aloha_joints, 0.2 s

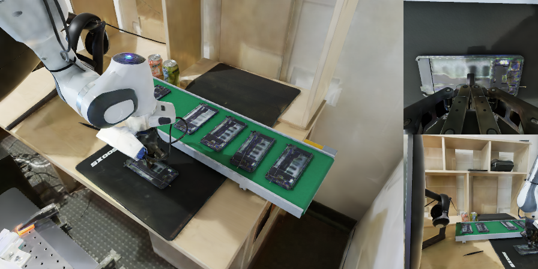R joints 9 19 -8 -144 11 164 -10, 457 -11 27, 0 0 -100, -1 -100 0, 0. Camera 102 -468 646, 60 44 -67, 59 -81 -1
[0.153, 0.339, -0.147, -2.521, 0.187, 2.862, -0.177, 0.00]

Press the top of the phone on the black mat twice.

[0.154, 0.344, -0.148, -2.516, 0.186, 2.866, -0.174, 0.00]
